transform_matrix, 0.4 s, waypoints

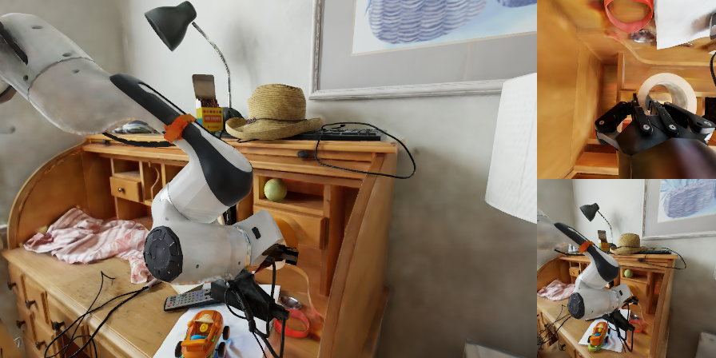R 714 -339 168, 93 6 -37, -8 100 -2, 22. Camera 236 -662 454, 77 61 -20, 62 -78 0
matrix: -0.364 -0.075 0.928 0.714 -0.051 0.997 0.061 -0.339 -0.930 -0.025 -0.366 0.168; gripper: 0.022

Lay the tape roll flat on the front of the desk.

matrix: -0.346 -0.114 0.931 0.691 -0.044 0.993 0.105 -0.328 -0.937 -0.004 -0.349 0.183; gripper: 0.000
